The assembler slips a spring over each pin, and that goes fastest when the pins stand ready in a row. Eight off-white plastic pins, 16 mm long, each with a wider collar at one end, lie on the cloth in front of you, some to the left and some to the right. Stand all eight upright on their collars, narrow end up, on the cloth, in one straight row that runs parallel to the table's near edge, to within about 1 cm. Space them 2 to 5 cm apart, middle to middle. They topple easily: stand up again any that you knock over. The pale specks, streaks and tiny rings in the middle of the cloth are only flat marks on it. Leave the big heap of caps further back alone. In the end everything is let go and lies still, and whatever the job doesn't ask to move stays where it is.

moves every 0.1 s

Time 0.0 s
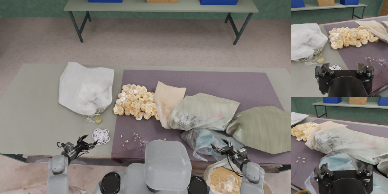C557 R623782346472560575594499535088e614749205 L407783354537560571590496457088e400742214

L503503501498505503460
L506506503496509506460
L513512507493521512460e464462531
L519517509490530515460e452455549
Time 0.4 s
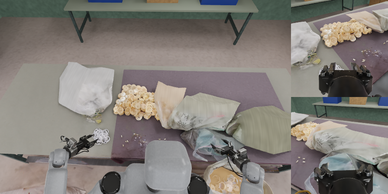C557 R623782346472560575594499535088e614749205 L412786355543569558579503438042e391735223

L528527512488537515467
L534533516489541512479
L539537519492542507492
L539538521493541503500
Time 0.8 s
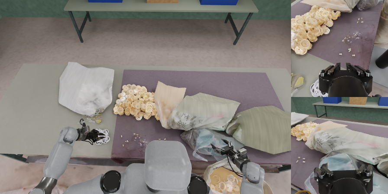C557 R623782346472560575594499535088e614749205 L427799361555581520530503405016e375727257

L539540519494539498500
L538539519495538495500
L532539515495537491500
L531537515496536488500
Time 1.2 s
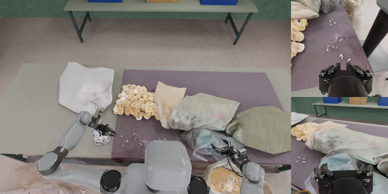C557 R623782346472560575594499535088e614749205 L443813366563575480473498404016e375730296

L526537513497528488500e524506584
L525536511498522489500e528505573
L511527505499511496500
L506517502
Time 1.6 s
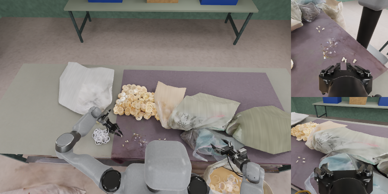C557 R623782346472560575594499535088e614749205 L452825369564567462449501414016e384732320

L500508500
L501503500e503495505
Le502494504
hold
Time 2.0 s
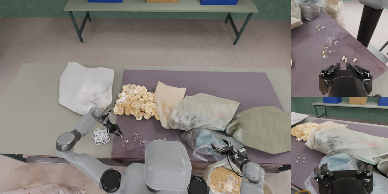C557 R623782346472560575594499535088e614749205 L453826369564567462449500414016e385732321

hold
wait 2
L501501499
L501502498
L501504496
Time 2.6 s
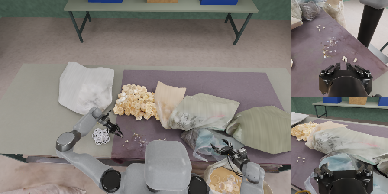C557 R623782346472560575594499535088e614749205 L453826369564567463449501414016e385731321

L501505495e503492506
L502505495e504490507
L501503495
L502503496499501500500
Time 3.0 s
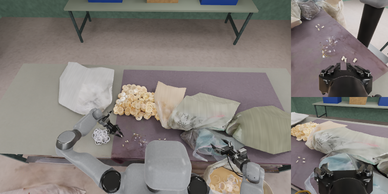C557 R623782346472560575594499535088e614749205 L454828368564567462449501414016e386729323

L502503496
L502504496
L501504496
L502505495500501500500
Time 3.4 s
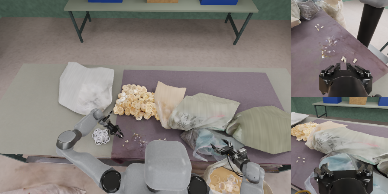C557 R623782346472560575594499535088e614749205 L454829367564567462449501414016e386729323

L502505495e503495504
L502505495e503495505
L501503495
L502503496
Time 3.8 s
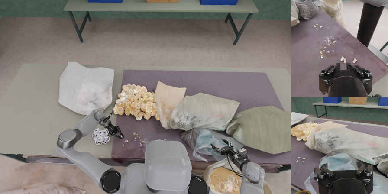C557 R623782346472560575594499535088e614749205 L455830366564566462448501414016e386728324

L502504496500501500500
L501504495
L502504495
L502504495499501501500
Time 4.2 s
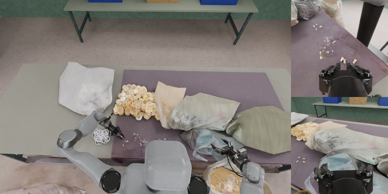C557 R623782346472560575594499535088e614749205 L456832365564567462448501415016e386728324

L501505495
L502505495
L502505495
L502504495
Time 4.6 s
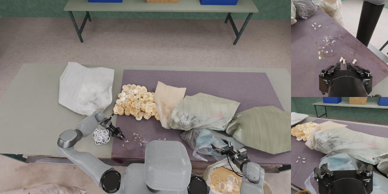C557 R623782346472560575594499535088e614749205 L457833364564567461447500415016e387729324

L501504495
L501505496
L501505496
L501504497
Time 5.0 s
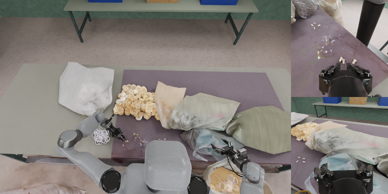C557 R623782346472560575594499535088e614749205 L457834363564567461448500415016e387729324

L502504497
L502505496
L501504496
L501503496
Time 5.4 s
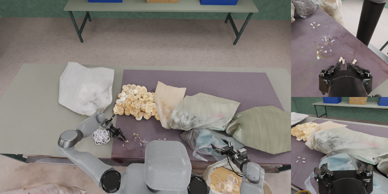C557 R623782346472560575594499535088e614749205 L458835363563567461448500415016e387729325

L501504497
L501504497
L501504497
L501505497
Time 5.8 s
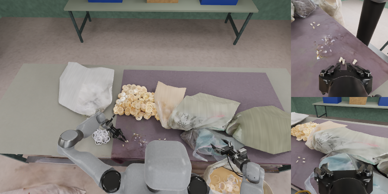C557 R623782346472560575594499535088e614749205 L458836363564567461447500415016e387730325

L500500500
hold
L499499500
L499500500
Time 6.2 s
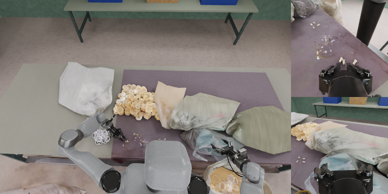C557 R623782346472560575594499535088e614749205 L458836363563567461447500415016e387730325

L500500500
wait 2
L499500497
L499501495
L499501496500500500490
L499501498501500500490
L499501499501500500494
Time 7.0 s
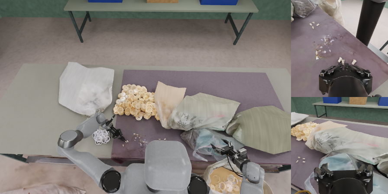C557 R623782346472560575594499535088e614749205 L458836362563567461447500415005e387730324

hold
hold
hold
L502494501501501499507
L504488503502501499500
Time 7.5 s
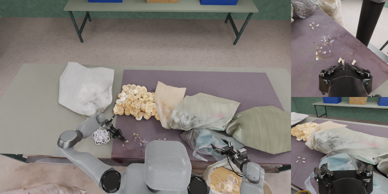C557 R623782346472560575594499535088e614749205 L458835362563567461447501415005e386729323

L515485508518509496500
L525484512535517493500
L535483511540521492500
L538485510541522494500
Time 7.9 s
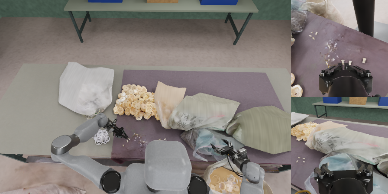C557 R623782346472560575594499535088e614749205 L467831368562576481431542441005e381727315

L542488511541523496500
L545490510540523498500
L548492511539524501500
L549494511540524503500
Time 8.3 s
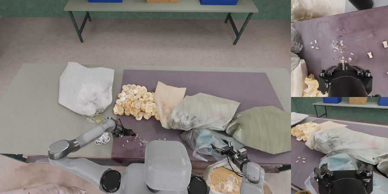C557 R623782346472560575594499535088e614749205 L483829374561579507421561500005e380730311

L549496512540524505500
L548498509538523507500e510497524
L546500508538523510500e515494533
L540503506538523513500
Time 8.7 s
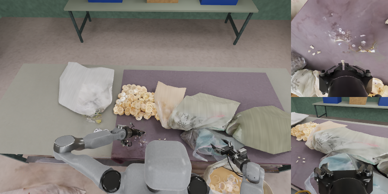C557 R623782346472560575594499535088e614749205 L499828380560574531424540551005e383730318

L537507505534520514500
L535511505530517514500
L527514502517510508500e527502538
L517515500505504503500e523497529
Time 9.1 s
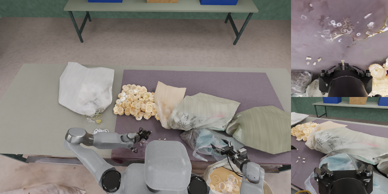C557 R623782346472560575594499535088e614749205 L513831382558567547436501577005e393733333

L505512503
L501509503
L500506502500499500519
L499503501500500500519e506493507
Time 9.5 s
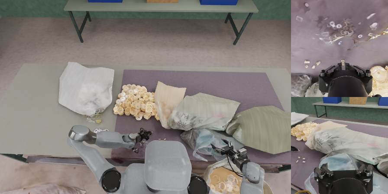C557 R623782346472560575594499535088e614749205 L514834383557567547436500577014e397733337

L500501501500500500514e505491506
hold
hold
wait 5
L496496498
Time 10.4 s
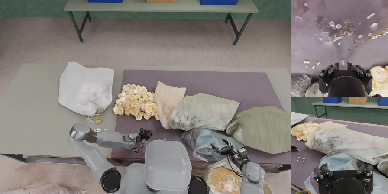C557 R623782346472560575594499535088e614749205 L514834383557567548436500577022e397730337

L493492495
L479488486488494502500
L466486480476488504500
L460481483469482504495
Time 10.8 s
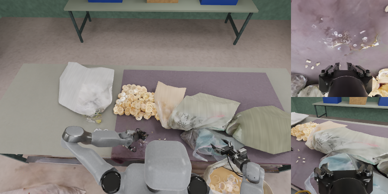C557 R623782346472560575594499535088e614749205 L502832377547581535426514566022e392724331

L457484484465479505495
L451486486466477506500
L444488487466476507500
L442492486466475508500e505472499
